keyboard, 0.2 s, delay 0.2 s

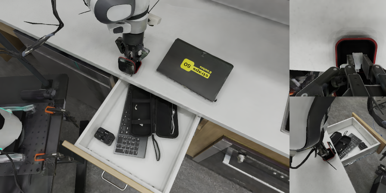R -60 615 461, -12 99 -10, 89 6 -46, 16. Camera 658, -1 90 44, 100 1 0

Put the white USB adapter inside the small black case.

> a1 f5 x16
